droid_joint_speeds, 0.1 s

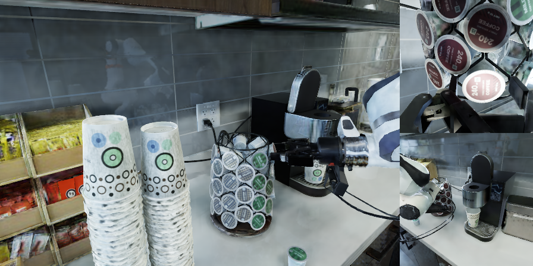R joints 14 -14 -34 -148 108 122 -144, 558 -9 243, 79 60 -12, -61 79 0, 67. Camera 147 495 514, 80 -51 -32, -54 -84 -4

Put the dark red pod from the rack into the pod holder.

[-0.01, 0.00, 0.01, 0.00, 0.00, 0.00, 0.00, 0.24]
